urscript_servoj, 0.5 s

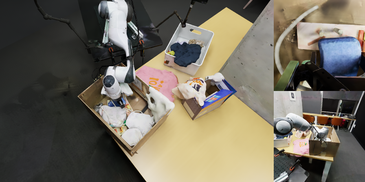R joints -4 76 -19 -52 28 121 50, 737 -156 37, -4 10 -99, 97 25 -1, 78. Camera 1275 -174 1221, -44 12 -89, 27 96 0
servoj([-0.0634, 1.3300, -0.3316, -0.9009, 0.4808, 2.1203, 0.8810])
rq_move(29)

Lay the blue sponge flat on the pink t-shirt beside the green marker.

servoj([-0.0555, 1.3368, -0.3447, -0.8864, 0.4671, 2.1137, 0.9288])
rq_move(205)
